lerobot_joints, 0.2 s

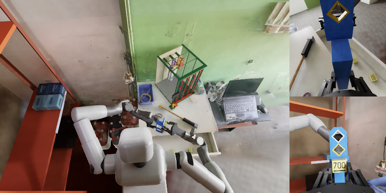R joints -54 48 22 -122 67 -33 62, 243 -182 233, 36 84 40, 90 -42 9, 31. L joints -115 22 130 -101 -85 -16 -41, 280 -122 153, -37 -81 -45, -89 45 -8, 30. Camera -133 -25 1241, 52 -1 -85, -5 -100 -1
{"right_j1.pos": -54.0, "right_j2.pos": 48.2, "right_j3.pos": 22.2, "right_j4.pos": -121.6, "right_j5.pos": 66.6, "right_j6.pos": -33.4, "right_j7.pos": 61.8, "right_grip.pos": 43, "left_j1.pos": -114.8, "left_j2.pos": 22.3, "left_j3.pos": 129.6, "left_j4.pos": -101.4, "left_j5.pos": -85.4, "left_j6.pos": -15.8, "left_j7.pos": -41.4, "left_grip.pos": 41}

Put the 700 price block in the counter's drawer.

{"right_j1.pos": -54.0, "right_j2.pos": 48.3, "right_j3.pos": 22.3, "right_j4.pos": -121.7, "right_j5.pos": 66.7, "right_j6.pos": -33.4, "right_j7.pos": 61.9, "right_grip.pos": 0, "left_j1.pos": -114.8, "left_j2.pos": 22.3, "left_j3.pos": 129.6, "left_j4.pos": -101.4, "left_j5.pos": -85.4, "left_j6.pos": -15.8, "left_j7.pos": -41.4, "left_grip.pos": 0}
